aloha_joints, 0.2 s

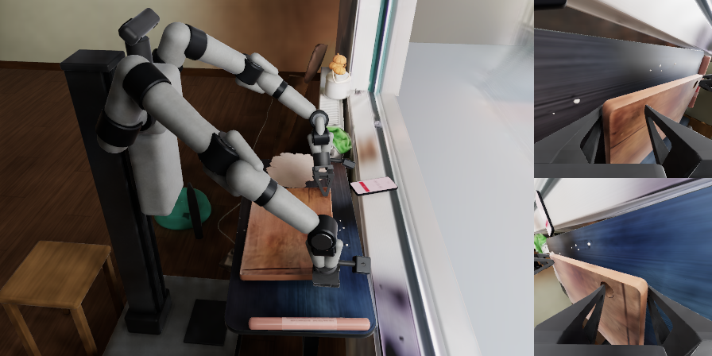R joints -61 19 -87 -27 103 48 -36, 495 -190 41, 13 58 -81, 0 -81 -58, 63. L joints -54 30 -70 -50 103 48 -14, 486 162 38, 14 -56 -82, 3 -82 57, 62. Camera 418 -1044 914, -9 82 -56, 99 10 0
[-0.941, 0.526, -1.219, -0.869, 1.805, 0.838, -0.239, 0.69, -1.062, 0.337, -1.525, -0.469, 1.806, 0.833, -0.631, 0.70]

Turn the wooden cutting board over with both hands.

[-0.944, 0.498, -1.203, -0.835, 1.825, 0.865, -0.204, 0.89, -1.056, 0.290, -1.494, -0.396, 1.784, 0.880, -0.623, 0.89]
